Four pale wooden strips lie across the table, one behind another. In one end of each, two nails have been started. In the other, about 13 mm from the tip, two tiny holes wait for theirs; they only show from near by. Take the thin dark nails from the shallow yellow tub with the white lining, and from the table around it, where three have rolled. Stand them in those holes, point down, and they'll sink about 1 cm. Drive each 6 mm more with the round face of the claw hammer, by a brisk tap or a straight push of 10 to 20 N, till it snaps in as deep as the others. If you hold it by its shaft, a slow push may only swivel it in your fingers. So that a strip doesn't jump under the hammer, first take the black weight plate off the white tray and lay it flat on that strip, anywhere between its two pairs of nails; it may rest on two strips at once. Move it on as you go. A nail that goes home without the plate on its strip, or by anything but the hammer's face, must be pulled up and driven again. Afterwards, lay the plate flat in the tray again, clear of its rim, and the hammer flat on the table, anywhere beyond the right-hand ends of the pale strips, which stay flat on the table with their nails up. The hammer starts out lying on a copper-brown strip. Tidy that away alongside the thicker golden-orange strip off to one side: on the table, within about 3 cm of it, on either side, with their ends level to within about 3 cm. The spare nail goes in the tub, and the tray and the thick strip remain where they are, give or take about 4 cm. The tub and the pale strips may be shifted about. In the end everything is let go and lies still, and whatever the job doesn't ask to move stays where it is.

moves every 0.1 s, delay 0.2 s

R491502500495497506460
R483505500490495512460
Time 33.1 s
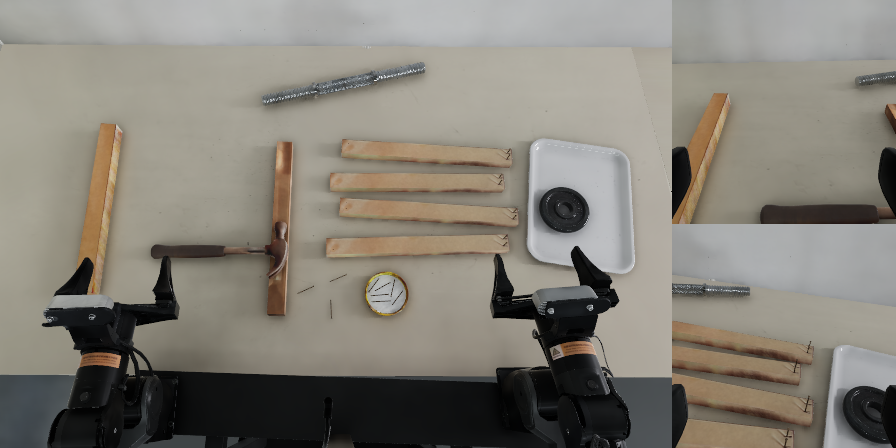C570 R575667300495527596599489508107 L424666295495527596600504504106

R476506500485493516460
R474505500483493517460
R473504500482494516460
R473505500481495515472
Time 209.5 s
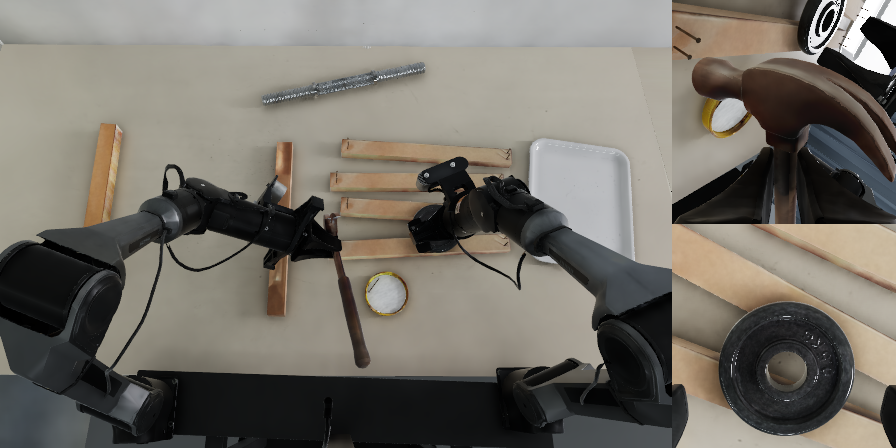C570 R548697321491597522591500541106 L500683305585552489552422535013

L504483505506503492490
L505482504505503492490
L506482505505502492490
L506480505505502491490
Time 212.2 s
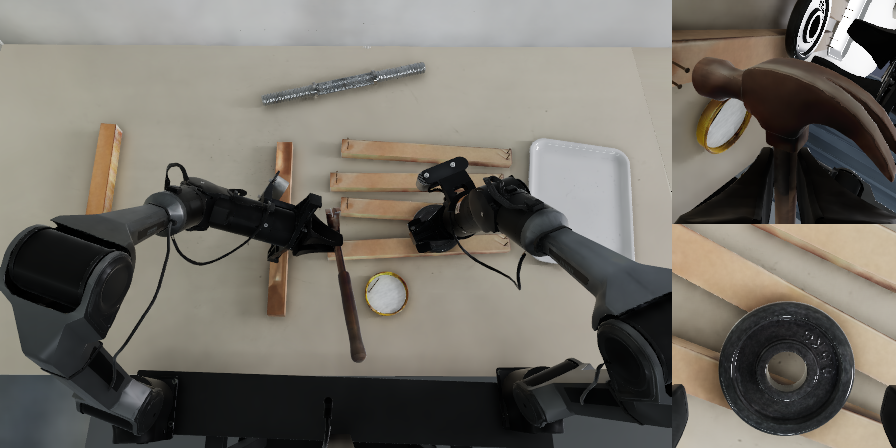C570 R548697321491597522591500541106 L501685309588547490548417530013

L493525493496500508490
L493524493496500508490
L492526493495499509490
L491529492495499510490
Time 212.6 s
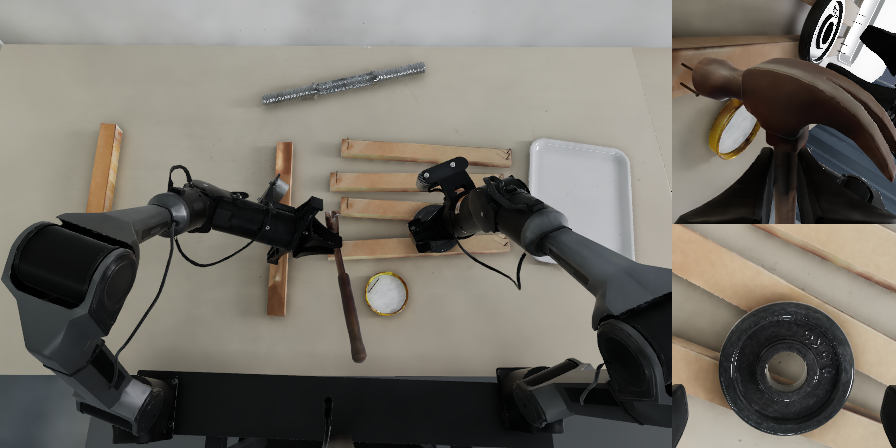C570 R548697321491597522591500541106 L501687309587549491549418530013

L490531492495499510490
L489534492495499511490
L488536491494499512490
L487538491494499513490
L487537491494499513490
L487537491494499513490
L487537491494498512490
L487537491494498512490
L487537491494499512490
L487537491494499512490
L487537491494499512490
L487537491494499512490
L485540490493498514490
L484543490493498515490
L483546489493498516490
L482547488492498516490
L481549488492498517490
L480552487491498518490
L479552487491497518490
L479551487491497518490
L479551488492498518490
L480550488492498518490
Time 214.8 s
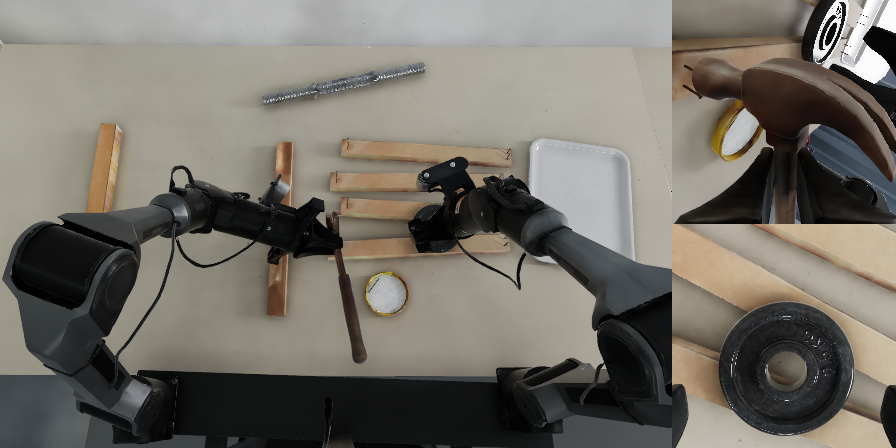C570 R548697321491597522591500541106 L501688309586550491550419529013

L480550488492497517490
L479550488491497517490
L479550488492498517490
L479549488492498517490
L480546488492498516490
L480546489492498516490
L485535491493498512490
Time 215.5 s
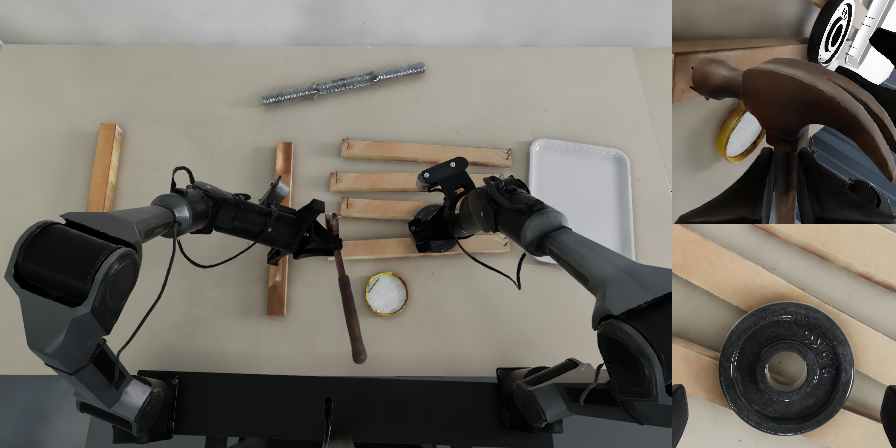C570 R548697321491597522591500541106 L500689308586551491551419530013

L490524493495499508490
L494513494496500504490
L498503496497500500490
L502493497499501497490
L507482498500502493490
L510471498502503489490
L512462500504503486490
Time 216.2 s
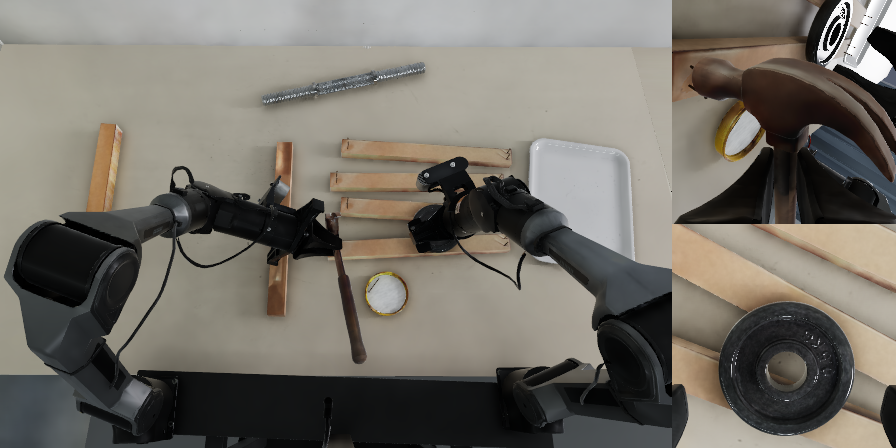C570 R548697321491597522591500541106 L501688308587549490549418530013

L508467514501501495490
L503475526498498505490
L503488532496495508490
L504500530497494507490
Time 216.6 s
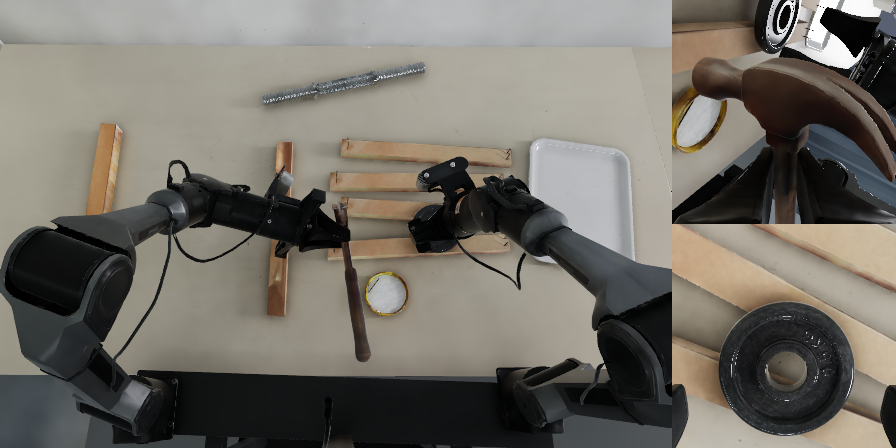C570 R548697321491597522591500541106 L504677312591541489542414527013

L505507526498494505490
L505510523498495504490
L503510517499496503490
L503511512500497503490
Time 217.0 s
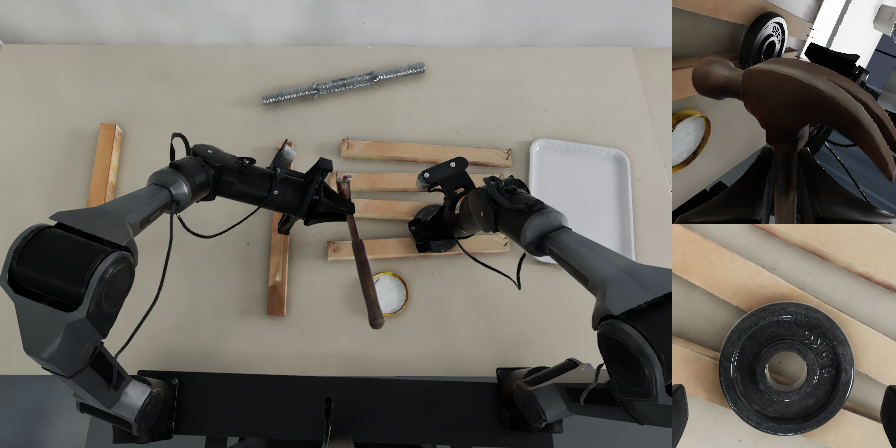C570 R548697321491597522591500541106 L506675320589545494544416532013

L502511510500498503490
L503511510500498502490
L503511510
L504511509500497501490
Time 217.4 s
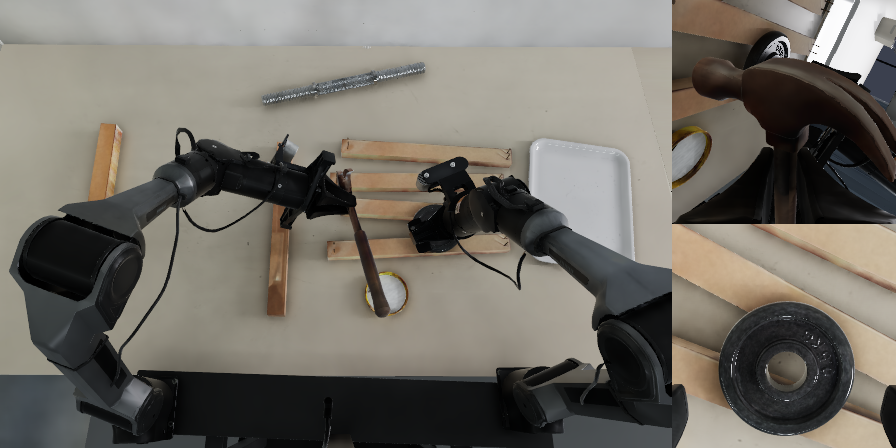C570 R548697321491597522591500541106 L506677323589546495545417533013

L504510510500497501490
L504509509501497501490
L503506507
L502505505
